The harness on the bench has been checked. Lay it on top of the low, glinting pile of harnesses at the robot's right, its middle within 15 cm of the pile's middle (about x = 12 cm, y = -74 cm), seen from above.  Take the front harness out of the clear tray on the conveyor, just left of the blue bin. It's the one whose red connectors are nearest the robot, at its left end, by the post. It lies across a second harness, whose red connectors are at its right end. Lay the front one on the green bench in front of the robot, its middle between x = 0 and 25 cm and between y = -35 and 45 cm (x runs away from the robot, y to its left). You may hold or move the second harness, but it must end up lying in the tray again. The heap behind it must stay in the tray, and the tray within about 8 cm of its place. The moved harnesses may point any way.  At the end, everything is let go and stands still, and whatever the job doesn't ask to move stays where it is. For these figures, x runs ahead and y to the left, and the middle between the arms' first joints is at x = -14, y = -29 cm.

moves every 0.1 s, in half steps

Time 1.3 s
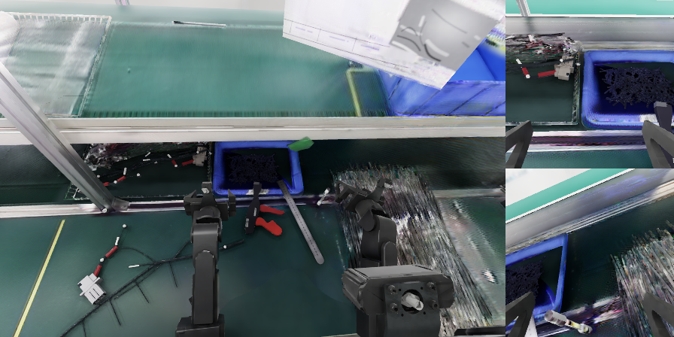C553 R593664357494536593594533493099e598679241 L480666349495537593600499506099e478678231

L489504489498496500500
L482504478496494498500
L465512459492488495500
L446508445492482495500
L439504441494480496495
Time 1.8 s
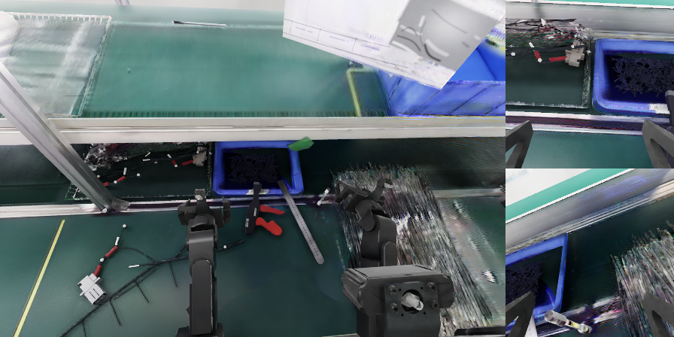C553 R593664357494536593594533493099e598679241 L475670342489543590599497514098e478677226

L440500443494482496495
L441502441492482495495
L436500443494480498500
L439502441494480498500
L441504441492482497500
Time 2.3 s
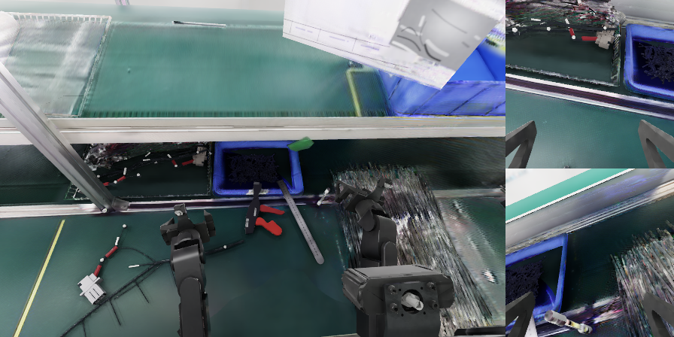C553 R593664357494536593594533493099e598679241 L463673329478550584596494528093e479676216

L441502441492482497500
L438500443494480498500
L439500441494480498494
L441504441492482497494
L439502439492482497495
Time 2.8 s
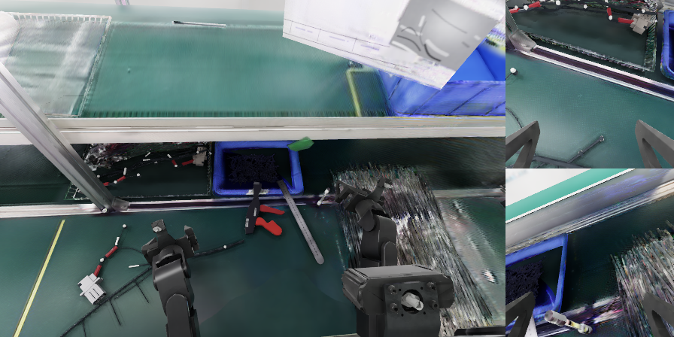C553 R593664357494536593594533493099e598679241 L451677316469558576591494542086e479673207

L439500441494482500500
L439500441494480500500
L443504441492482497500
L441502441492482497495
L439500439492482499495
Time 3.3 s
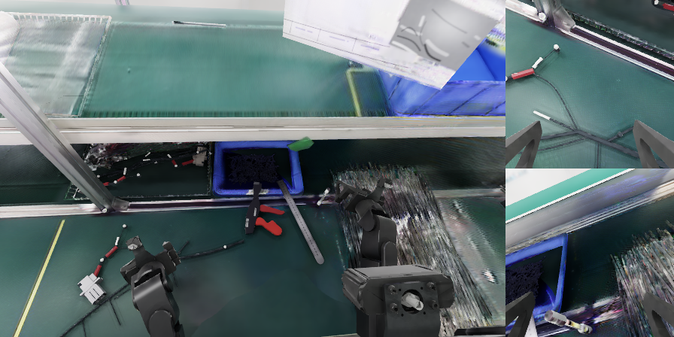C553 R593664357494536593594533493099e598679241 L439680303461564566584494555082e478670199

L441500439492482499495
L443502439492482499500
L441502439492480497500
L441506439490480497500
L441506439490482499500
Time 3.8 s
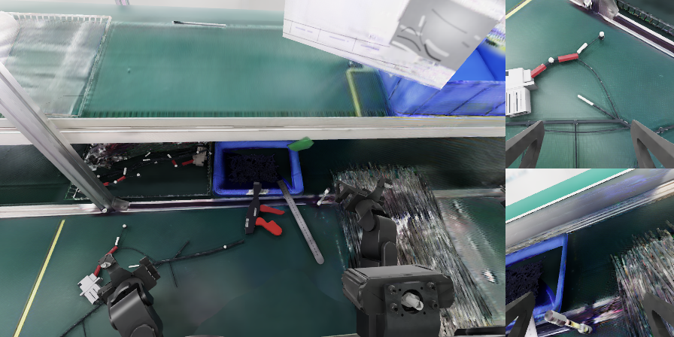C553 R593664357494536593594533493099e598679241 L427681291454570556575496566078e477667194

L441510439490482497500
L443516439490482497494
L448514448490484497494
L458512454492486497500
L470506469496490500500
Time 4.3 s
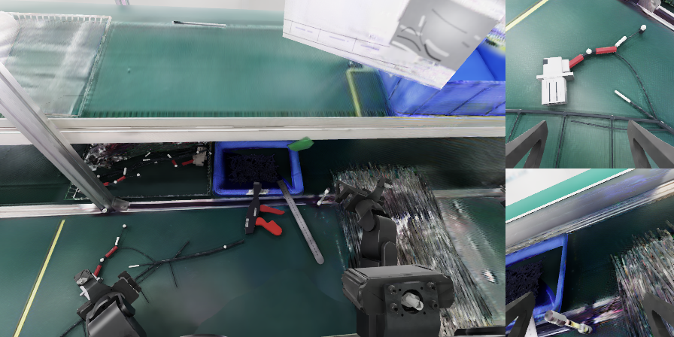C553 R593664357494536593594533493099e598679241 L418683281451573547568499574072e475665190

L474508470496492498500
L474508470494492498500
L471506467494490500500
L476504474496492500500
L478504474496492500500
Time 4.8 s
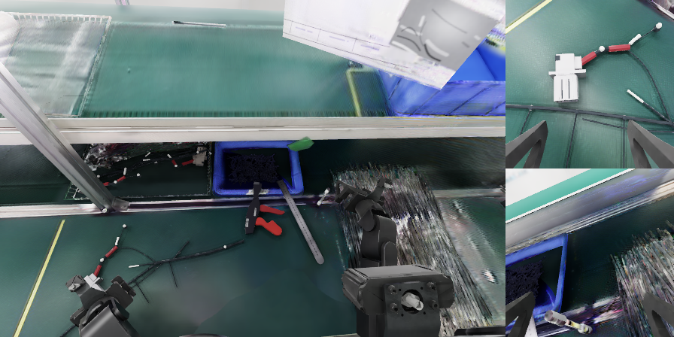C553 R593664357494536593594533493099e598679241 L415685278450575543565499576072e474664189

L476504472496492500500
L476504474496492500500
L478504474496494500500
L484504481496496498500
L485502483
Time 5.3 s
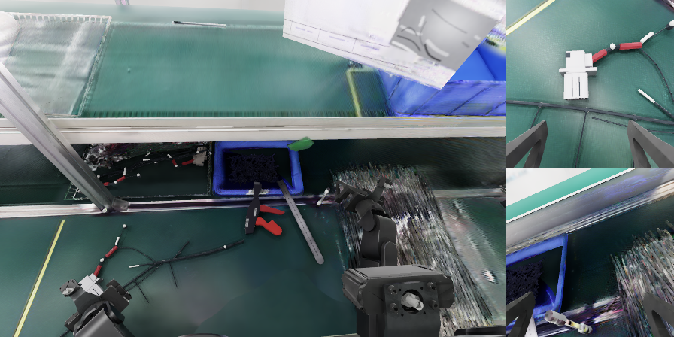C553 R593664357494536593594533493099e598679241 L413685275450576541563500578072e474664189

L487500487
L489500487
L489500487
L491502489
L495502494
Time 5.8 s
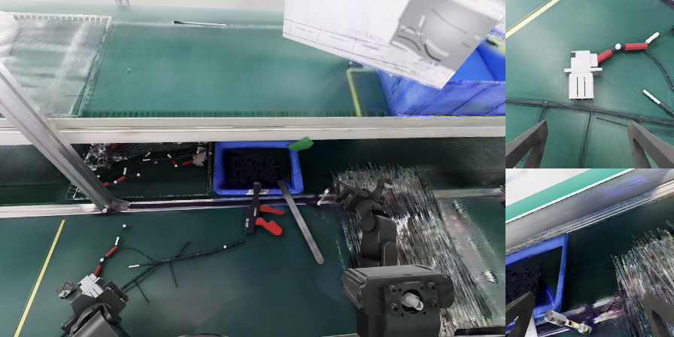C553 R593664357494536593594533493099e598679241 L412685274449576540562500579072e473663188

L496500498
L500500500
hold
L492512503
L485526507500498500500
L473548512
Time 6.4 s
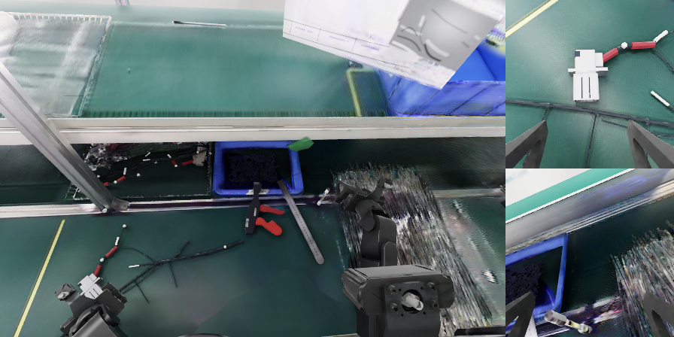C553 R593664357494536593594533493099e598679241 L409689273448576539561501579072e473663188

L470556522500498500500
L482540523
L490536523
L490536527
L490538529502500496500
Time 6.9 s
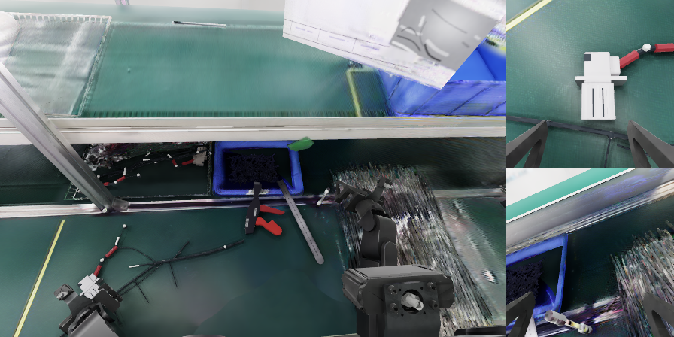C553 R593664357494536593594533493099e598679241 L402698275447576537559502581072e471665192

L498526526
L502522526
L502520528
L502520530
L506518531
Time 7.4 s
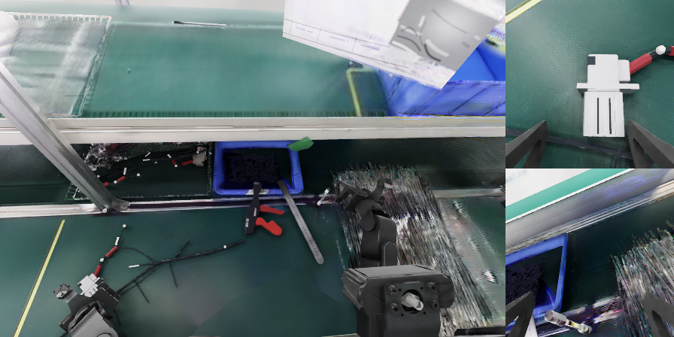C553 R593664357494536593594533493099e598679241 L399702276446576536558502582072e469666195

L506516529
L508516531500506498500
L508516531500506498500
L512514531502506498500
L516510529500506498500
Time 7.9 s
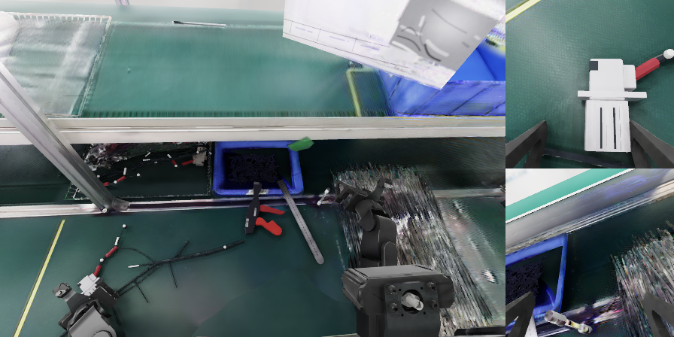C553 R593664357494536593594533493099e598679241 L397704277446576536557502582072e468666196

L518508528500506498500
L520506528500508498500
L520506528500508498500
L518506528500506500500
L514504521
